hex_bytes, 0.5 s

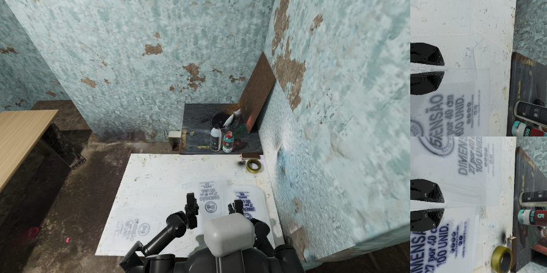R 179 1252 494, -7 64 76, 100 0 10, 9. L -96 1248 531, -7 64 76, 100 0 9, 9. Camera 1353, 0 75 67, 100 0 0

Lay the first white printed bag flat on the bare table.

82F6DF87580C8087E7FFF8126CF85B81D8097E4FFF
